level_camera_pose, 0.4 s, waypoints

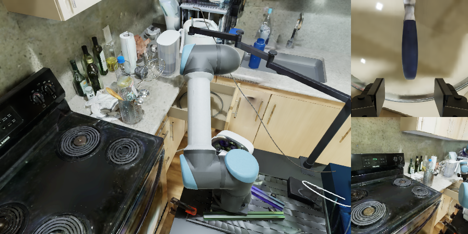R 177 944 1216, 33 94 4, -10 0 99, 45. Camera 1109, 0 71 71, 100 0 0
R544736554533594504490500599045

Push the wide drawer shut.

R580735564538590480495524597045
